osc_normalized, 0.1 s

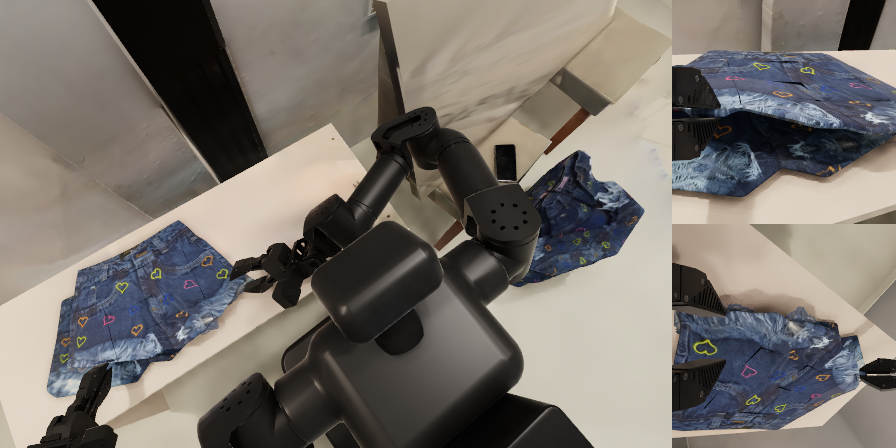R 310 179 90, 31 73 -61, 76 20 62, 42. L 328 559 78, 69 -40 -60, -59 16 -79, 9. Camera 36 84 1038, 25 -19 -95, -60 -80 0

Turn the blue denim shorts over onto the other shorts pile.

[-0.013, -0.023, 0.019, 0.000, 0.000, 0.000, 0.19, -0.003, 0.028, -0.012, 0.009, 0.020, -0.002, 1.00]
